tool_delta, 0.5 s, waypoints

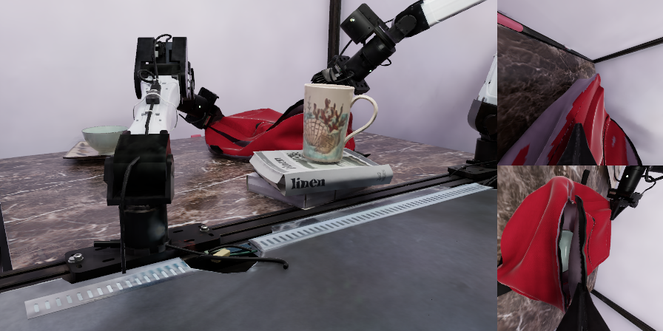R 195 108 1109, -57 65 50, -44 -76 48, 1. L -82 179 1264, 56 36 75, 49 -87 5, 0. Camera 269, 0 25 97, 100 1 0

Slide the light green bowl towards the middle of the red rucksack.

R502512494494501499499 L492501504501498499500
